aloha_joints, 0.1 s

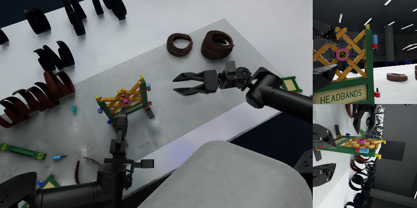R joints -17 -62 47 -81 -49 -33 44, 456 -211 189, 43 89 -18, 90 -41 14, 32. L joints -70 34 -129 -120 15 61 69, 444 23 183, 87 -50 2, 4 4 -100, 44. Camera 165 21 872, 34 -17 -93, -44 -90 0
[-1.228, 0.597, -2.249, -2.089, 0.268, 1.068, 1.208, 0.47, -0.301, -1.081, 0.815, -1.414, -0.851, -0.569, 0.771, 0.35]

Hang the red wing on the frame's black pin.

[-1.222, 0.606, -2.253, -2.105, 0.266, 1.079, 1.219, 0.47, -0.301, -1.081, 0.815, -1.414, -0.851, -0.569, 0.771, 0.35]
